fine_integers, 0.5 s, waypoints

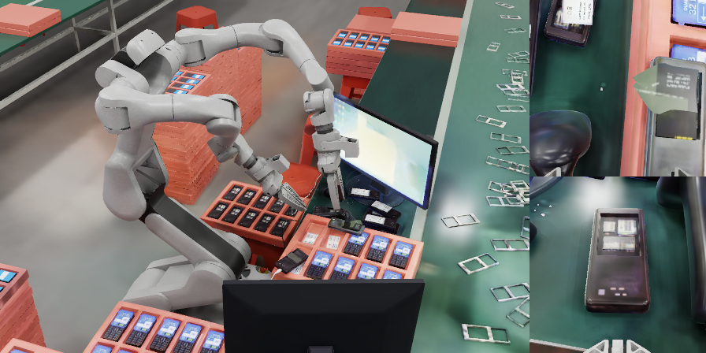R 457 173 19, 72 11 -68, 16 -99 1, 7. L 604 88 143, 28 -15 -95, 1 -99 17, 62. Camera 884 -1409 1266, -28 78 -56, 94 34 0
45693,17253,1885,-28175,-2340,-12279,666,60429,8765,14322,29484,570,4226,6157

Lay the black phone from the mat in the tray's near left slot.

45713,17245,1873,-28172,-2342,-12275,0,55485,15288,13574,30900,2127,3183,6231
